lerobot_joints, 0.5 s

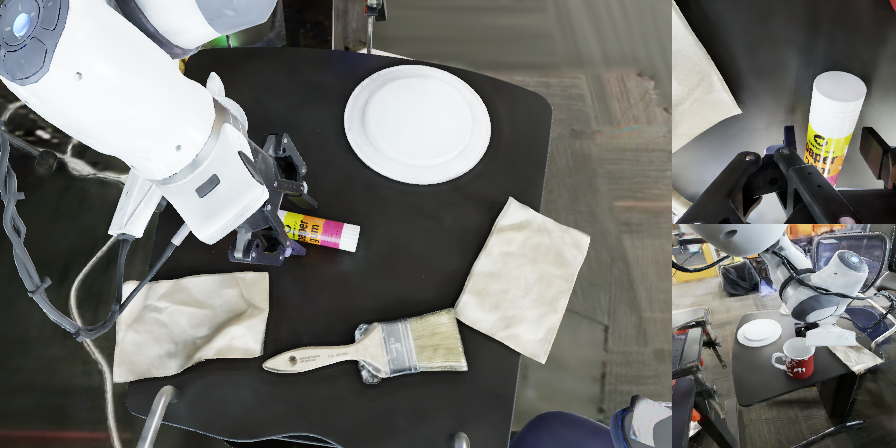R joints -53 70 44 -108 -37 147 -71, 557 19 20, -6 43 -90, -97 19 15, 51. Camera 822 62 560, -45 0 -90, -3 100 1
{"j1.pos": -53.4, "j2.pos": 69.6, "j3.pos": 43.8, "j4.pos": -107.8, "j5.pos": -37.4, "j6.pos": 146.9, "j7.pos": -71.0, "grip.pos": 59}

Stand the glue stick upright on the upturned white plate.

{"j1.pos": -53.6, "j2.pos": 69.5, "j3.pos": 43.9, "j4.pos": -108.2, "j5.pos": -37.4, "j6.pos": 147.6, "j7.pos": -71.0, "grip.pos": 0}
